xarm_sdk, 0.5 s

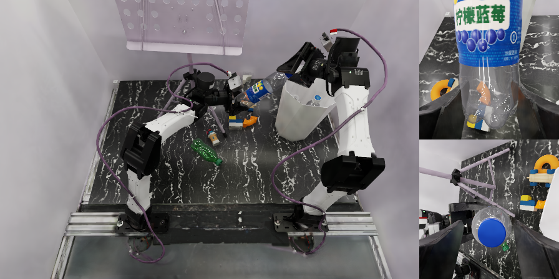R 428 -227 380, 74 52 -43, 8 -70 -71, 66. L 416 -98 242, 21 -96 -17, -97 -19 -13, 57. Camera -182 25 950, 51 2 -86, 0 -100 -2
right.set_servo_cartesian([427.7, -227.3, 380.0, -120.9, -33.9, -36.3])
right.set_gripper_position(602)
left.set_servo_cartesian([415.8, -97.9, 242.2, -143.1, -77.8, -115.3])
left.set_gripper_position(523)

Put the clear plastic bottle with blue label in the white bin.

right.set_servo_cartesian([427.4, -227.4, 379.9, -120.9, -33.9, -36.6])
right.set_gripper_position(604)
left.set_servo_cartesian([415.8, -97.9, 242.2, -143.7, -77.9, -114.8])
left.set_gripper_position(142)
